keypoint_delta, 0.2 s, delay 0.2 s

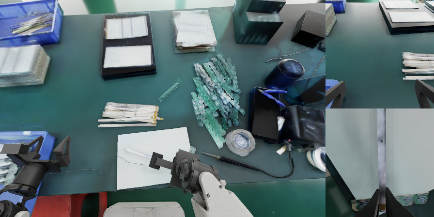R 54 570 43, -13 97 18, 29 -13 95, 8. L -347 490 117, 3 35 94, 100 -3 -2, 89. Camera 624, 0 91 42, 100 0 0

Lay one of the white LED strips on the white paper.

R499501500501500500498502492 L498502500
